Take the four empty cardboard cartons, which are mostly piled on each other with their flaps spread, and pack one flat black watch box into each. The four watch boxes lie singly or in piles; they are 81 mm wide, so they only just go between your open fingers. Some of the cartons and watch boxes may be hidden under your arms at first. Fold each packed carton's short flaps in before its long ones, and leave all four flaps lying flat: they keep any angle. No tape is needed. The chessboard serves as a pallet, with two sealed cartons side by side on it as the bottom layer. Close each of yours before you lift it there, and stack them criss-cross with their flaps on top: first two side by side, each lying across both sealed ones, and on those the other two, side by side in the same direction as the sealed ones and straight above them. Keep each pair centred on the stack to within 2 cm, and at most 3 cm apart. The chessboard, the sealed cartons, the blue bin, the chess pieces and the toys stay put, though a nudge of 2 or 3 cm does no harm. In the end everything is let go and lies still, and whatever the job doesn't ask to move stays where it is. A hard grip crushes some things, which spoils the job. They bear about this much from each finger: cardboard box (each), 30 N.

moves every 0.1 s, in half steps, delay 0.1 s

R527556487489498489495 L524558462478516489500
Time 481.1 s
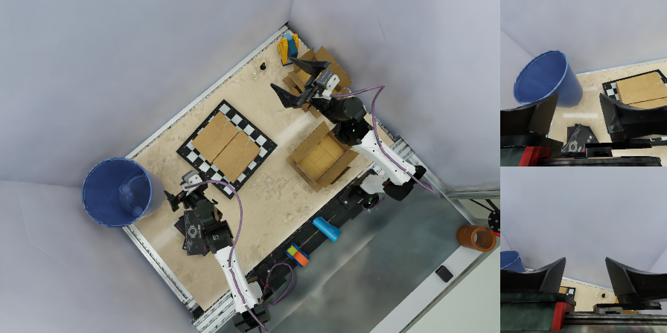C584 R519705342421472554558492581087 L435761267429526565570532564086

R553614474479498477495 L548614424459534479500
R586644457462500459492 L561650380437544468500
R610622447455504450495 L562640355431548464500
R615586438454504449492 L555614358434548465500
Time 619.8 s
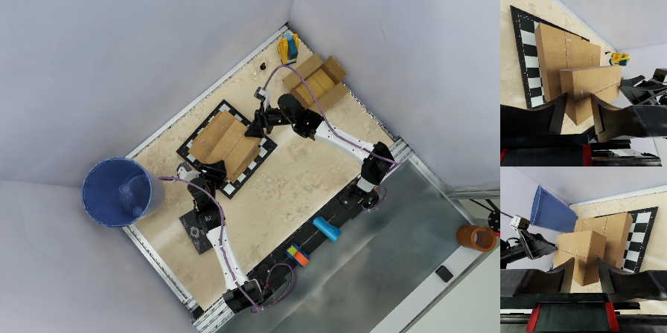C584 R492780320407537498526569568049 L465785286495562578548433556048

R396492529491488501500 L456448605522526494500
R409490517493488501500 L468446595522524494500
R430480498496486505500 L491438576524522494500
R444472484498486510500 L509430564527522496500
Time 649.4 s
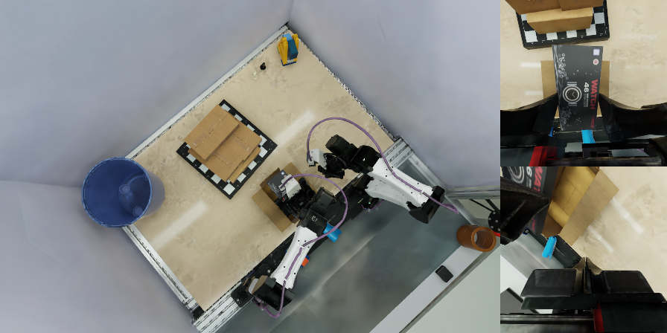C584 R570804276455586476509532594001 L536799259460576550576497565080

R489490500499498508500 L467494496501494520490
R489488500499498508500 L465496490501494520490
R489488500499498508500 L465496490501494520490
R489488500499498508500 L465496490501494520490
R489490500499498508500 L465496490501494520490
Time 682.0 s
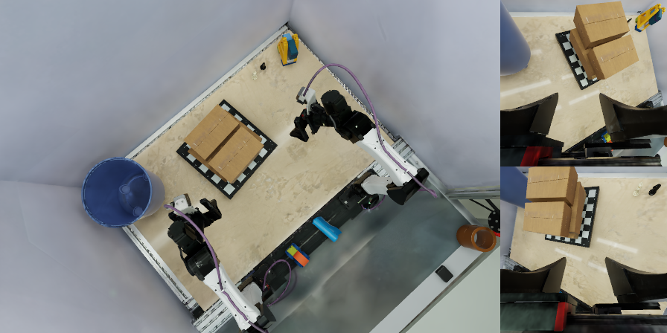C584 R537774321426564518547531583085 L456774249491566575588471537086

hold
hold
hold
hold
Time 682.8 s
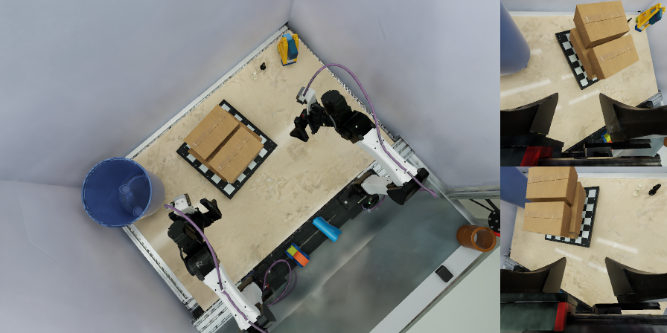C584 R537774321426564518547531583085 L456774249491566574588470537086

hold
hold
hold
hold
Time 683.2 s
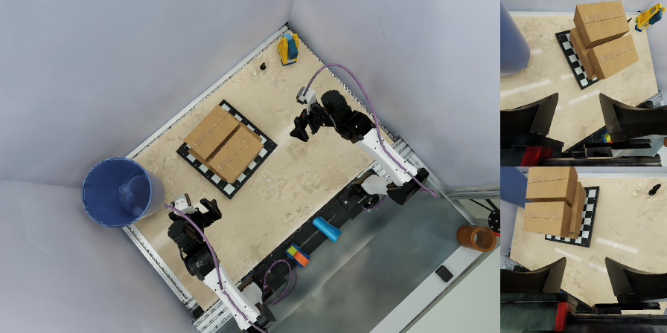C584 R537774321426564518547531583085 L456774249491566574588470537086

done
